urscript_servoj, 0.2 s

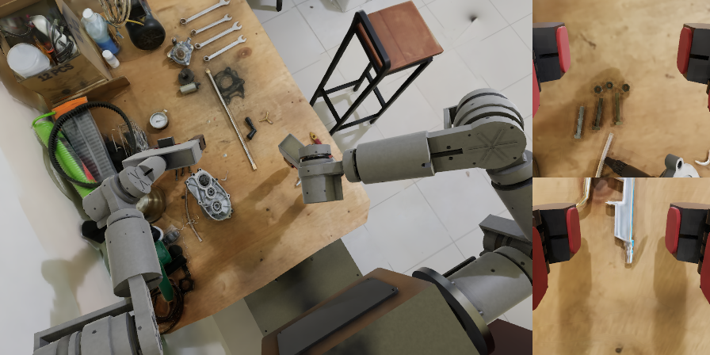R joints 19 102 135 72 123 -60 -40, 401 -178 53, 4 -13 -99, -96 -28 0, 88. L joints -41 109 96 -67 -32 -41 -157, 679 139 85, 41 -16 -90, -34 -94 1, 106. Camera 292 40 1056, 15 -9 -98, -49 -87 1
servoj([0.3299, 1.7781, 2.3567, 1.2594, 2.1460, -1.0492, -0.7003]) # right
rq_move(44) # right
servoj([-0.7171, 1.8968, 1.6835, -1.1648, -0.5546, -0.7130, -2.7366]) # left
rq_move(0) # left

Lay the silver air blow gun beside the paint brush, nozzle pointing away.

servoj([0.3944, 1.7557, 2.4242, 1.2346, 2.1775, -1.1486, -0.7412]) # right
rq_move(0) # right
servoj([-0.7150, 1.8956, 1.6813, -1.1708, -0.5547, -0.7107, -2.7338]) # left
